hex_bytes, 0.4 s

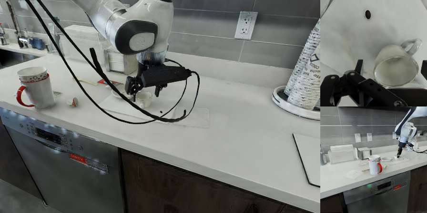R -44 342 600, -12 96 24, -89 0 -45, 88. Camera 381, 2 53 85, 100 -3 0

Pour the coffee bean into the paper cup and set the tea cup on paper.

8027FA47B800800800000
